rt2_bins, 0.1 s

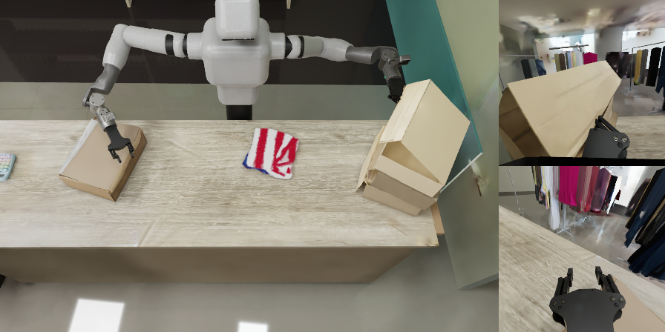R 394 -436 203, 84 50 -23, 54 -82 20, 45. L 254 635 352, 99 5 15, 5 -100 0, 0. Camera 1143 53 1573, -46 0 -89, 0 100 0

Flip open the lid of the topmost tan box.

0 131 143 125 132 129 129 96 124 131 128 128 132 112 255
